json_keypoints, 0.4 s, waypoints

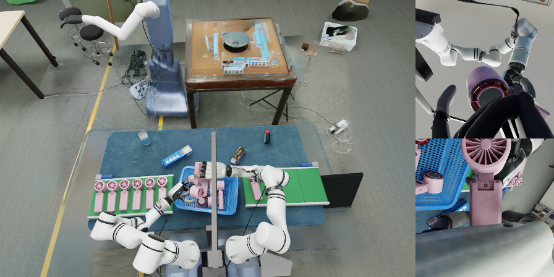R 359 38 314, 21 73 -65, -29 68 67, 45, tips 0 92 126, -13 127 154, -14 79 84, -31 80 76, -48 86 70. L 283 67 258, -23 -85 48, 94 -32 -11, 87, tips 19 71 141, 32 150 146, 27 79 92, 41 82 80, 57 89 63. Camera -125 12 1394, 54 -3 -84, -8 -100 -2
{"right": {"points": [334.0, -49.7, 392.0, 368.1, 16.1, 292.3, 349.3, 60.0, 335.8], "thumb": [-0.3, 92.2, 125.8], "index": [-12.6, 127.0, 154.0], "middle": [-14.2, 79.4, 83.9], "ring": [-30.9, 80.0, 76.0], "little": [-47.9, 85.6, 69.7]}, "left": {"points": [310.6, 168.2, 200.8, 333.3, 49.4, 252.2, 232.4, 83.9, 264.5], "thumb": [19.2, 70.7, 140.7], "index": [31.7, 150.5, 145.5], "middle": [27.4, 78.8, 92.4], "ring": [41.2, 81.7, 80.5], "little": [57.2, 89.1, 63.3]}}

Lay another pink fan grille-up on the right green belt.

{"right": {"points": [337.8, -55.9, 392.7, 365.2, 25.8, 308.6, 360.3, 39.3, 322.5], "index": [-12.6, 126.8, 154.0]}, "left": {"points": [329.5, 196.9, 186.6, 355.1, 77.0, 237.3, 248.8, 113.2, 250.3], "thumb": [19.1, 70.8, 140.6], "index": [31.7, 150.3, 145.6]}}
